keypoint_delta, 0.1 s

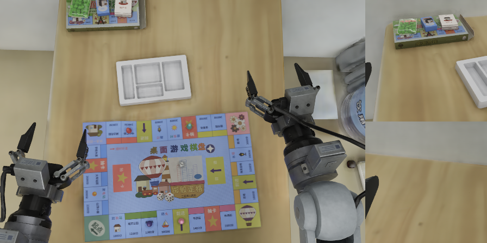R 203 653 249, -18 28 94, 98 2 18, 98. L -214 664 127, 12 26 96, 99 0 -13, 98. Camera 850, 3 98 20, 100 -4 0

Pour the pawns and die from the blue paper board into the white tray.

R499501497540503507462501493 L500501499460501505540502494
